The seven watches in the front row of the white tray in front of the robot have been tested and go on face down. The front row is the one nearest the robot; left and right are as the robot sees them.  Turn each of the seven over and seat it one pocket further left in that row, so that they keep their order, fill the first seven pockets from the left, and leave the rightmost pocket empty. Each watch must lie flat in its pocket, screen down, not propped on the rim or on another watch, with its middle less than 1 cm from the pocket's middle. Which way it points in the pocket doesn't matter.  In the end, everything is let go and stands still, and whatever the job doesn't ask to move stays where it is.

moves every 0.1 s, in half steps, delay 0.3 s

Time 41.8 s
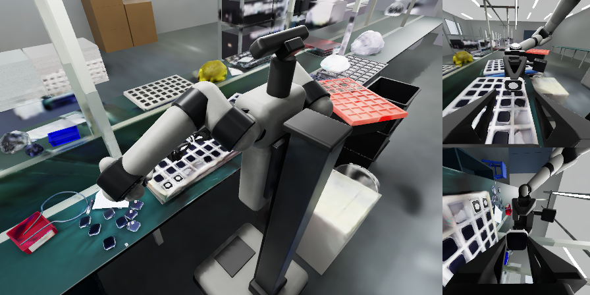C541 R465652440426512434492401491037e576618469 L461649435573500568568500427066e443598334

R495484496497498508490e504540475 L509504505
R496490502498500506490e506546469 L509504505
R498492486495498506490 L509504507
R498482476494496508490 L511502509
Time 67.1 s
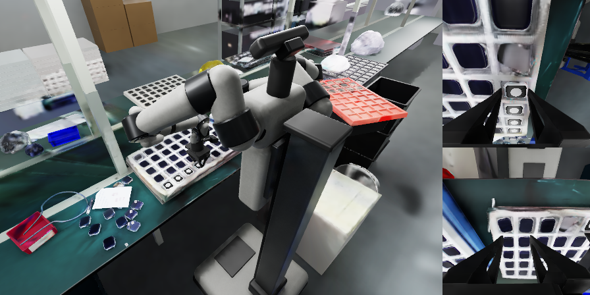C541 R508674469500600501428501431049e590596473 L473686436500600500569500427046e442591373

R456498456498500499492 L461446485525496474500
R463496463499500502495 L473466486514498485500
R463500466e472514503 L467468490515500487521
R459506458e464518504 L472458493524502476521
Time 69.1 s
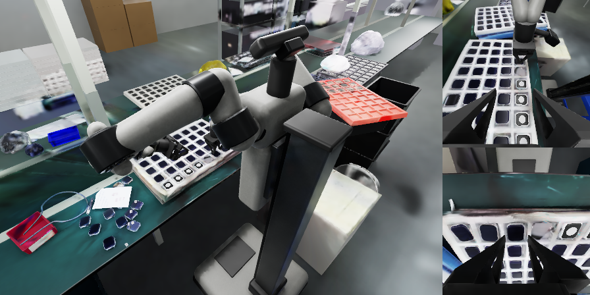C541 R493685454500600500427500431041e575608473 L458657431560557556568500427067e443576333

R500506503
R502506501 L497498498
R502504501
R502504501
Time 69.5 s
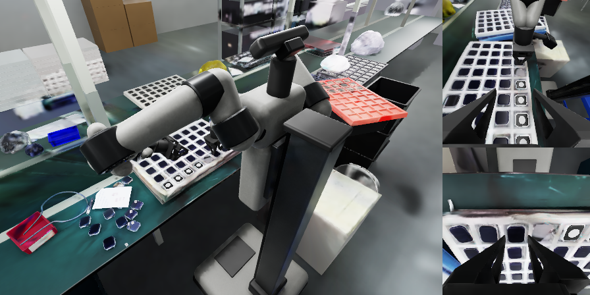C541 R492685455500600501427500432041e575607473 L458657431561556557568500427067e443576333

hold
hold
hold
hold
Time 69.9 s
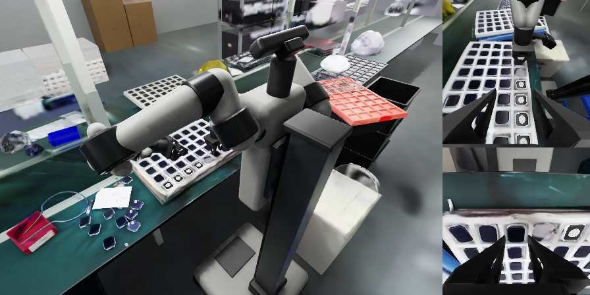C541 R492685455500600501427501432041e575608473 L458656430561556556568500427067e443576333

hold
R500506503
R498512506
R499518504
R498520499
R501520496
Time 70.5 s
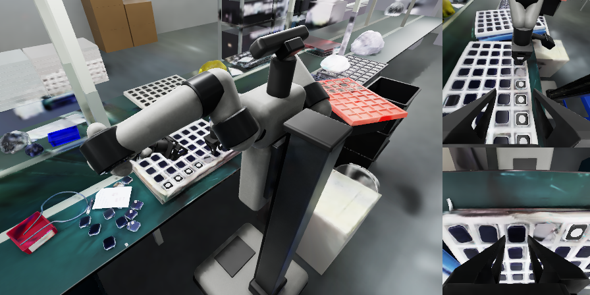C541 R492686456500600502426501432041e575608473 L458656430561556556568500427067e443576333

R502518497
R504512498
R501508498
R501504498498498499460
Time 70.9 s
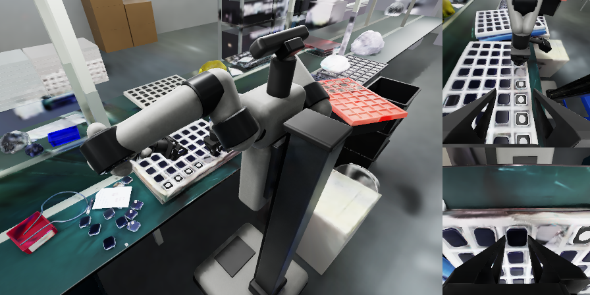C541 R492690457500600502426501432041e574610473 L458656430561556556568500427067e443576333

R502504497498498499460
R502498501498500499464
R500494503498500499464
R500482503500500500464
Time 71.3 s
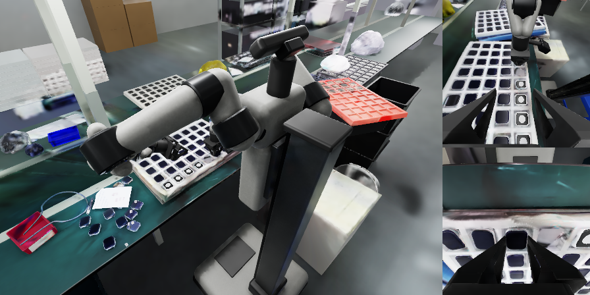C541 R492691457500600501427501432037e574611472 L458656430561556556568500427067e443576333

R500470500
R492452497490498513490 L502492501505500494500
R489440491479496527490 L503486502513500487500
R486436489474496533490 L502486504515500484500
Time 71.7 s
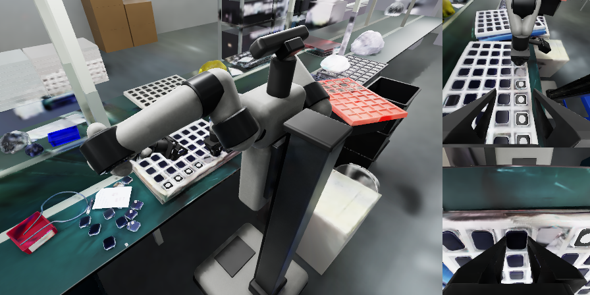C541 R492690457501600500426500433037e575609473 L458656430561556556568500427067e443576333

R489440481473496532490 L503492502512500484500
R483440474471494531490 L506490505512498484500
R483444469471494531490 L509490507514500483500
R477446467471496531490 L511492509514500483500
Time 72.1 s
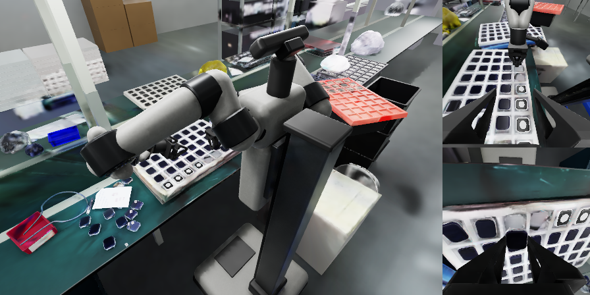C541 R489679458481597485428475435037e580604474 L457653431566544561568500426067e443579332

R477446467471496531490 L510494510514500483500
R474446465471494531490 L513492513515500484500
R474448465473494532490 L512494514515500484500
R473454466471496531490 L515494514514500483500
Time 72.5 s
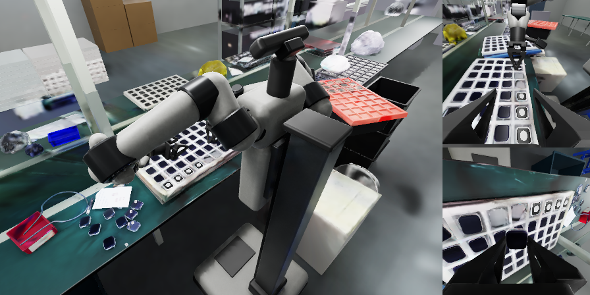C541 R485670455461586466436448443037e585602473 L459651432570530565568500427067e442583333

R475460467471496531490 L515496514514500483500
R477464472471498531490 L516496515514502483500
R474470477472498529490e493528492 L516498515512500484500
R479478481472498526490e489532491 L518498516511500489500
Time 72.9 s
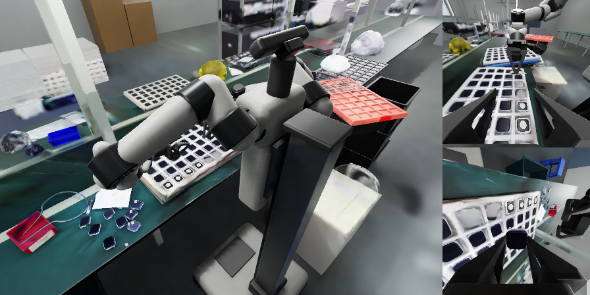C541 R479660450444566450452425454037e586605472 L460650434572515567568500427067e442589335

R479476481472498529490 L516498515509500489500
R480480480472498529490 L515496517507500491500
R484484482471500528490 L516496515505500494500
R487486485473500525490 L518498519
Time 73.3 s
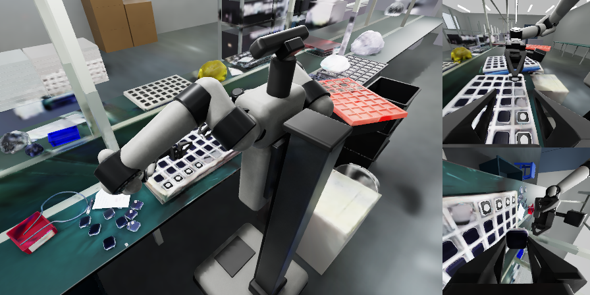C541 R474654447433542439471409471037e584612470 L463649437573504568568500427067e442595337

R490490487478498521490 L518498519
R492492491485498516490e491554470 L516500518
R493492492489500511490e493552467 L513502515
R496498489489500507490 L515500514
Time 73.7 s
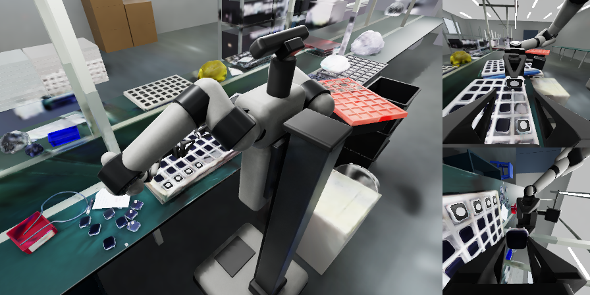C541 R471652445428517433488402487037e582622466 L466649440573500568568500427067e442598338

R500500487491498505490 L513500513
R498498496492498507490e491538470 L513500513
R498496499496500505490e492540468 L509500507
R497502490495500503490 L509500507
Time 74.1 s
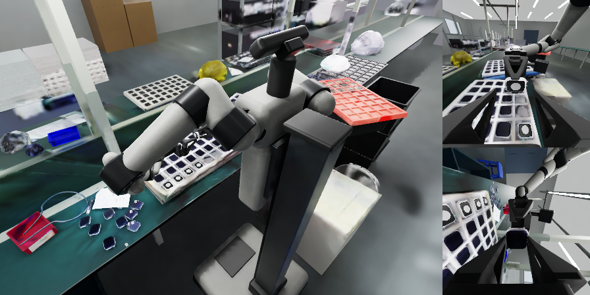C541 R469650444427508432494400494037e580631461 L467649442573500568568500427067e442599339

R501498486495496503490 L511502509
R499494494495498506490 L513500510
R500496500e493524477 L511500509
Re496522479 L505500507
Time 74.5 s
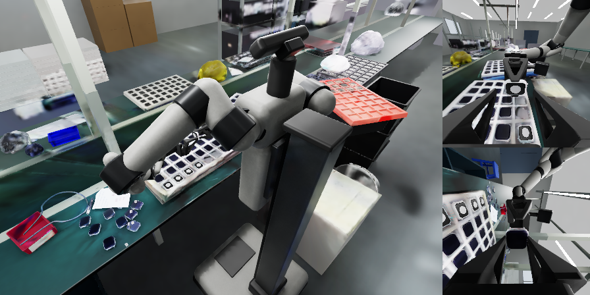C541 R469650443427503432498400498037e579636456 L468649443573500568568500427067e442599339

R501502493 L503500505
R502500494 L505500504
R502500494 L505500504
R501500496 L503500505
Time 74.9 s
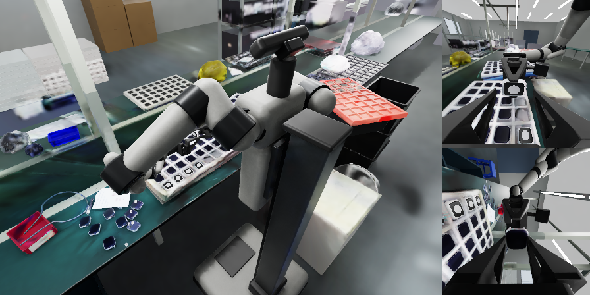C541 R469649444426500432500400499037e577639454 L469649443573500568568500427067e442600340

L503498502
hold
hold
hold
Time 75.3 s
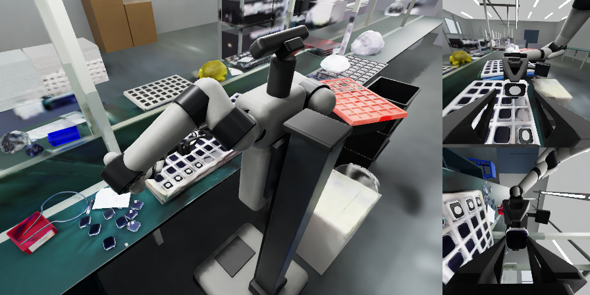C541 R469649443427500432500400499037e577639454 L469649444573501568568500427067e442600340

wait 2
L506500505500500500493
L511498509500500500493
L511496509501500498488
Re495516483 L508496506503500500492
Re493518479 L503498502500500500460
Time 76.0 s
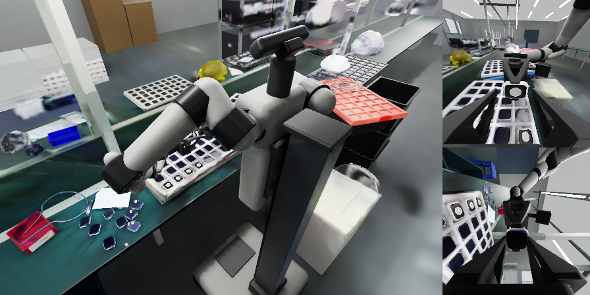C541 R469650443427500432500400499037e577639453 L470649444573501569569500427060e442600340

L502500501500502500460
R500498500500500500514 L502498501500500500460
R500498500500500500514 L502498501500500500460
R501498498500500500513 L500498500500500500460
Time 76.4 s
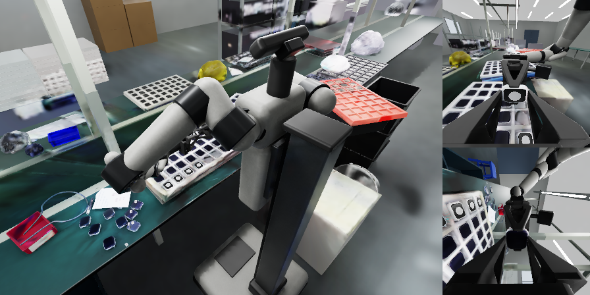C541 R469650443427501432500400499037e577641452 L471649445573501569569500427043e442600341

hold
R508500509e502508491 L495500496
R518498516e505504494 L492500494
R532502530510500490500 L495502496489500511490
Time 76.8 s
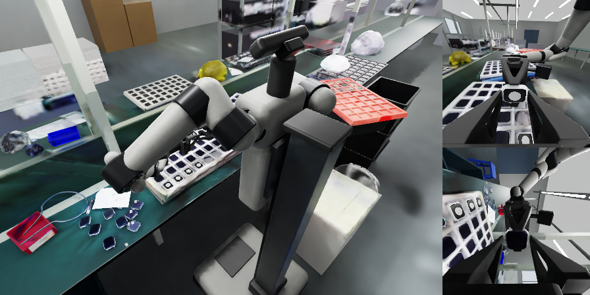C541 R469650443427501432499400500049e577641452 L471649445573501568569500427043e442599341

R546504539518500481500 L498504496479500524490
R551506548524502476500 L497502500475500532490
R549500548526502477500 L496504502475500532490
R550508544526500477500 L502508501474500530490
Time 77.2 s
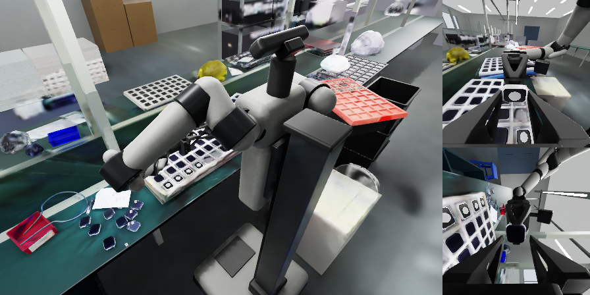C541 R475651448427508432492400496049e581637454 L472650444573512567568499427043e441595340

R551510542526500477500 L506512502474500530490
R548510540524500476500e537426534 L508514503475500532490
R546510539524500476500e532424530 L508516503475500532490
R546512536526500477500 L511516506475500529490
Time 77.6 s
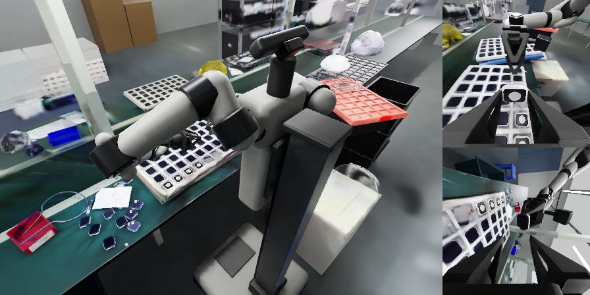C541 R485654457430531436476405481049e590625462 L473653445567541562568499427043e441585340

R545516530523498477500 L514516508475500529490
R544518532523500477500 L517520508477502530490
R542516530523500477500 L519520508477502530490
R539516528523500477500 L519522508475502529490
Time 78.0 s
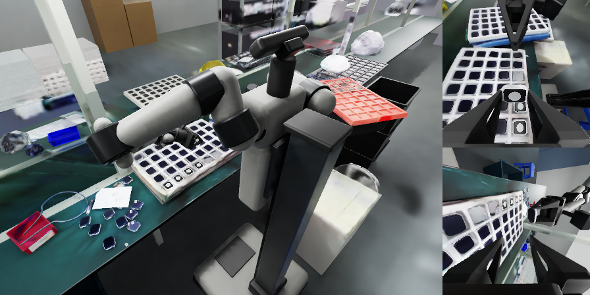C541 R495657465437552443460415467049e596612466 L474658444555566551569498428043e440579345

R536518526524500476500 L519522508475502529490
R534516521523498477500 L519524508475502529490
R532516517523498477500 L522526507475502526490
R529520515521500476500 L522526507475502526490
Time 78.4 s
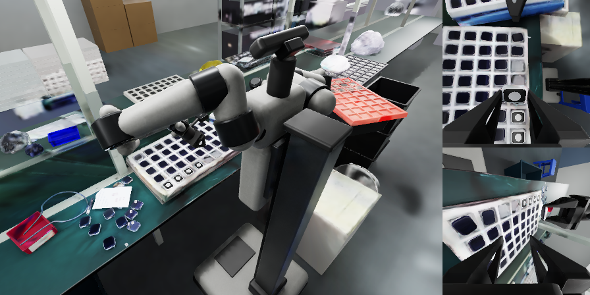C541 R504662471447570453445429456049e599602468 L477664445538585536569500427043e440578355

R527516514521498476500 L515528507475500529490
R525514514523498477500 L518526506475502526490
R519512512522500479500 L516526505477502523490
R517512508522500479500 L515526504482502519490e520534562
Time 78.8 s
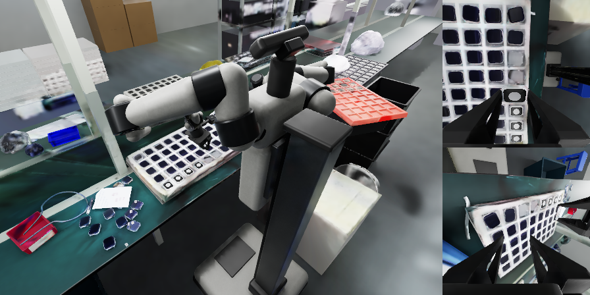C541 R511668475461585465434447447049e600595469 L480670445519596518569500427043e441581370

R515512507523498477500 L514528501485500516490e521534552
R511508506521498476500 L512530501487500510490
R506506505522500479500 L509526502492500507490
R496498499512498491500e493492502 L508518496495500503490
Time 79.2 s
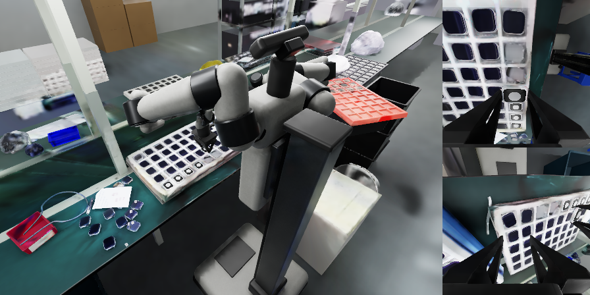C541 R516672479477595479426469440049e600592470 L481675446503600504568500427043e445585383

R497496498509498492500 L507518495
R498498509513500490500 L501518498
R498500509513500490500 L500520497e503500505
R497500495507498495500 L502512501e503494505
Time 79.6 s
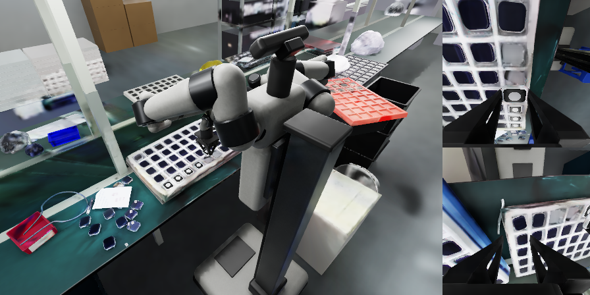C541 R518674479489599488423484438049e599591470 L483678446500600500568500427043e448588388

R494496495505500497500 L503506502
R497496498507500495500 L502506504
R495498496507498495500 L500510503
R494496495505498497500 L502510501
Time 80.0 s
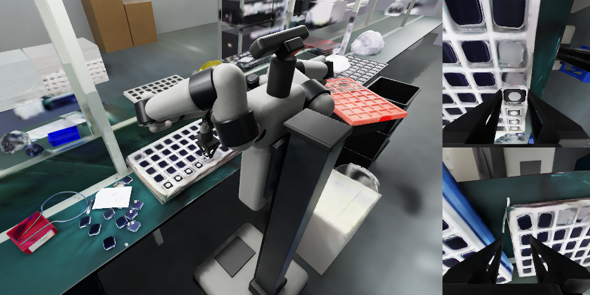C541 R519675481495600495422493438049e598592470 L482681445499600499568500426043e448589389

R494498495505498497500 L504510498
R494498495507498495500 L504510501
R492496494 L503510502
R491494495e496490502 L503506500
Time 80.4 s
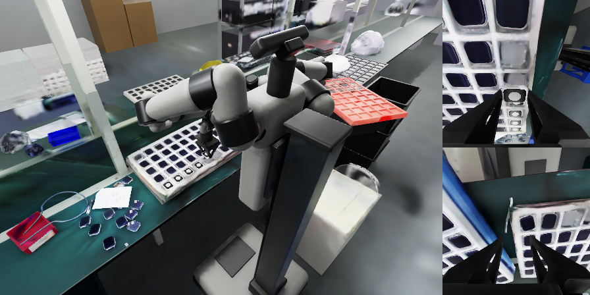C541 R520675481500600499421499438049e598593471 L482682446499600499568500427043e448589389

R492492497e498488503 L503504500
R493492505 L503504500
R496496505 L503504500
R498500496 L503504500
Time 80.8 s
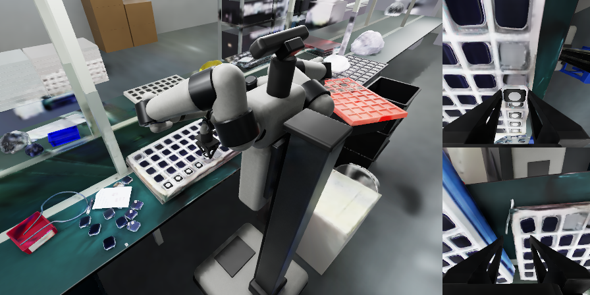C541 R520676479502600500422501437049e597593471 L482683446499600499568500427043e449589389

R498500496
hold
hold
hold
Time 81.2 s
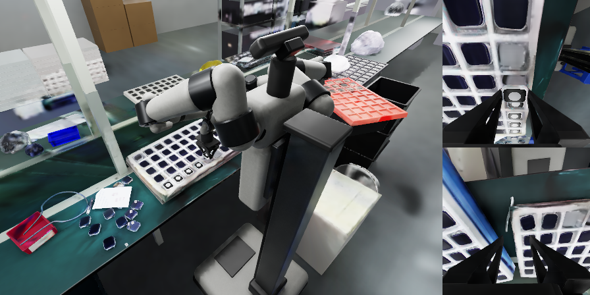C541 R519675481501600501422502438049e597593471 L483683446500600499568500427043e449590389

L499506502
L499512504500498500490
L502516501
L504516501
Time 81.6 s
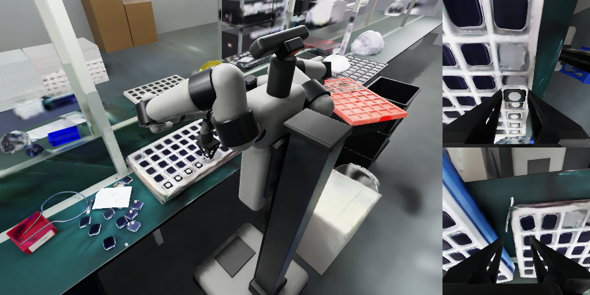C541 R519675481501600501422502438049e597593471 L482683446500600500568500427043e449590389

L503516502
L502514501
L502510501
L502506501
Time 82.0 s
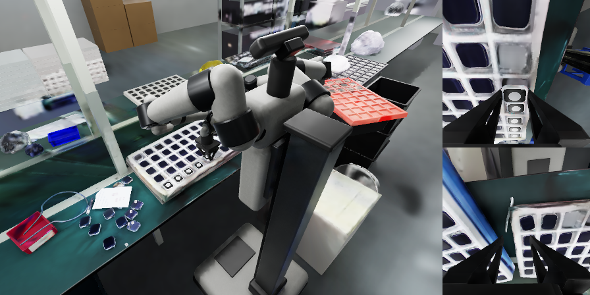C541 R519675480501600501422502437049e597593471 L482687446500600500569500427043e449592390

L502504501500500500514
hold
L500496503
Re497488500 L502492501498500499496
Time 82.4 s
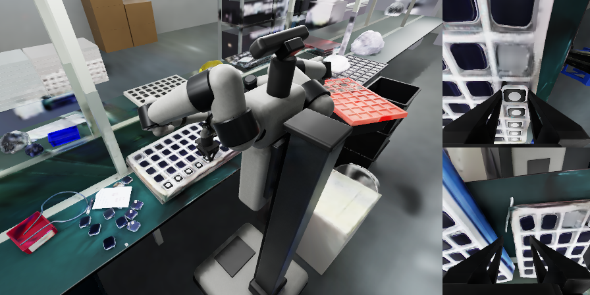C541 R519675480501600501422501437049e597592471 L482688446500600500569500427044e449593390

Re497486500 L502478501
R501498508 L500466503
R503500510 L493452492510500485500
R506504505 L484442488521498473500
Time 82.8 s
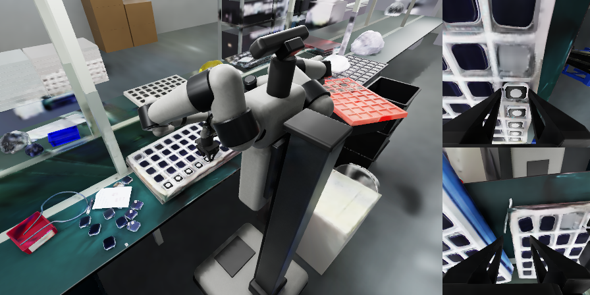C541 R518675479501600500423501436049e597592471 L482688447499600500569501427046e448592388

R482502484500502500492 L457444477524496473500
R460500464500502500492 L451448475524496473500
R466498466498498499495 L462468480512498484500
R464498459 L460470476514498483522
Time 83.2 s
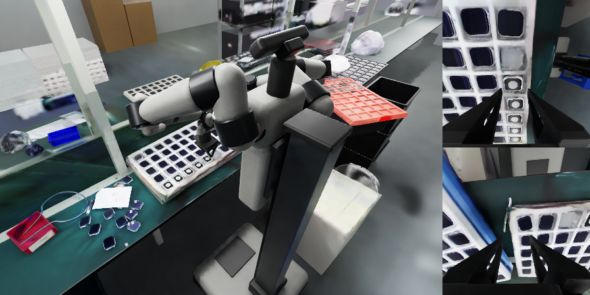C541 R517674479500600501422501438046e596593471 L481678445515598513568500426046e444585378

R456502453 L463458476524502473522
R465504457 L454472474513498487512
R468506463e480514502 L450478473513496487500
R470514464e478516503 L463464473523502474500
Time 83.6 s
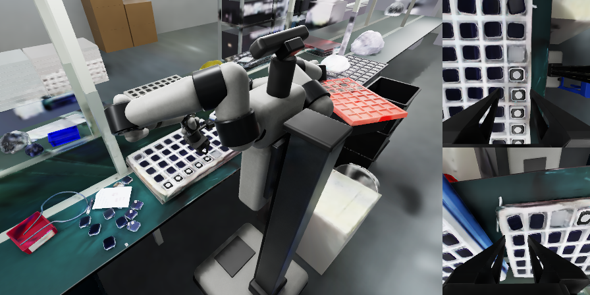C541 R510676473502600501421502439041e592598472 L476670442532590528567500426065e441577361

R477508474 L459480471511498483500
R489516494 L457484474511496486500
R497526500 L471474482519502479500
R500528497 L467482477514500483500
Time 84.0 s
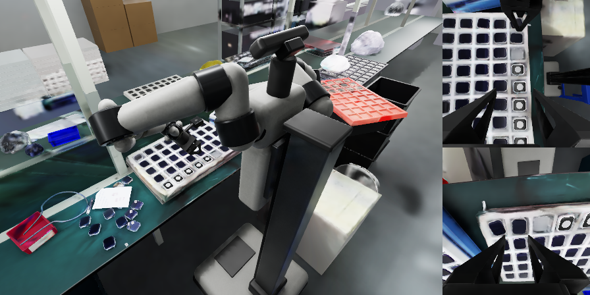C541 R503677465499600499423498437041e588603472 L465666436540583538569500427066e441573347

R507528495 L469488478511498483500
R510526500 L480482484515500481500
R508524499e496496502 L481484488512500484500
R508520499e496494502 L483490486508498486500
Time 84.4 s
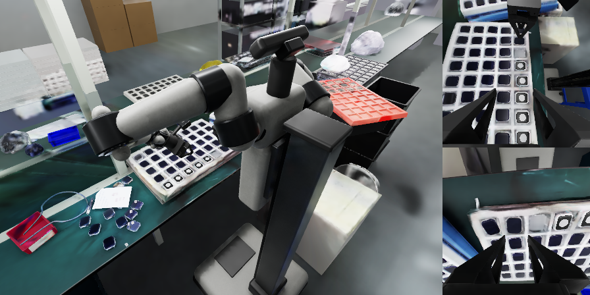C541 R501680466498600501423499437041e587605472 L461661434551572547567501426066e443572340

R503510505 L492492494505500491500
R500506510 L494492495503500492500
R502510507 L496486499506500492500
R503512505 L492486497506500492500
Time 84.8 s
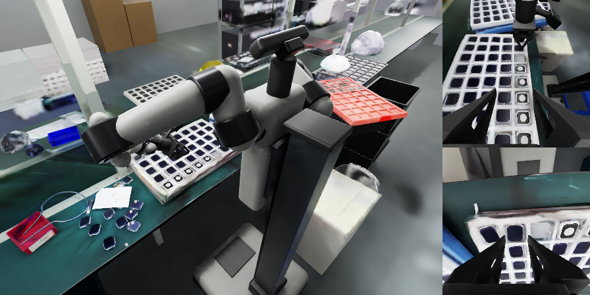C541 R503683464500600500423500437041e586606472 L458660432556563553568500427066e443573336

R505514504 L492488497505500491500
R505514504 L492488497505500491500
R503514502 L497492498504500495500
R504514501 L497496498
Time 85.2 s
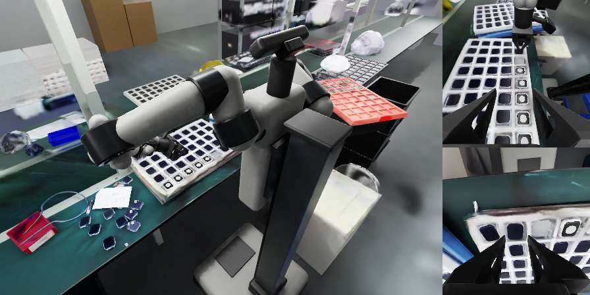C541 R502683465500600501423501437041e586606472 L458657431560558555568500427066e443574336

R506512502
R506510502
R506510502
R506508502
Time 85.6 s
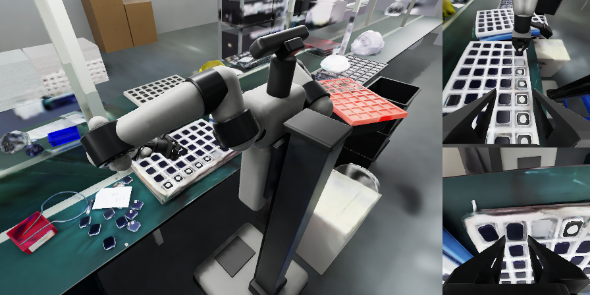C541 R502684465500600501423500437041e586607471 L457657431560556556568500427066e443574335

R506508502
R504506501
R503504500
hold
hold
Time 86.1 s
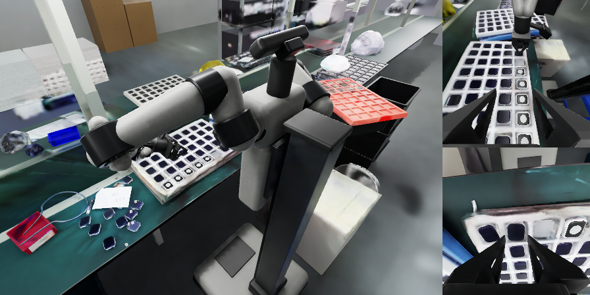C541 R502685466500600501422501437041e586607471 L457657431561556556568500427066e443574335

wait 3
R504506498500498500500
R507512495500494500500
R507520495
R502522497
R500518497
